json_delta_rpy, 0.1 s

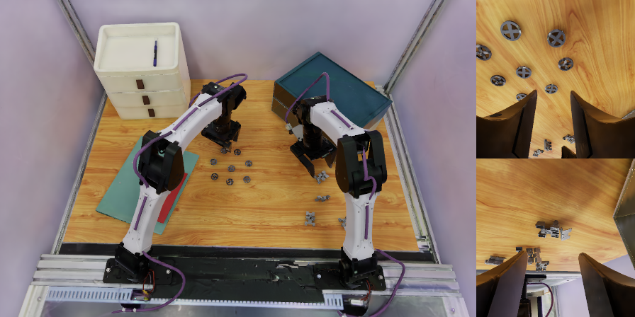R 333 -247 54, -14 -19 -97, 51 -86 10, 62. L 407 53 81, 12 8 -99, 90 -42 7, 38. Camera -164 1 957, 51 2 -86, 3 -100 -1

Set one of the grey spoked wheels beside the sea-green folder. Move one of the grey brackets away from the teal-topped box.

{"left": {"position": {"x": 2.9, "y": -2.4, "z": -6.0}, "rotation": {"roll": -0.5, "pitch": 0.4, "yaw": 1.7}}}
